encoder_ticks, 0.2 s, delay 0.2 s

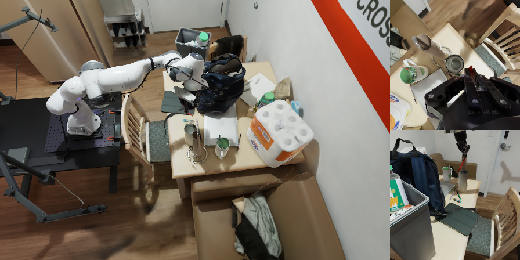R joints -38 43 53 -69 -48 83 -40, 661 -151 335, -20 -28 -94, -74 67 -4, 10. Camera 608 -884 1504, 6 46 -89, 99 -13 1
1611,2540,2647,1268,1502,2991,1598,10

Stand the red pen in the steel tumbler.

1641,2545,2620,1287,1416,2962,1413,0
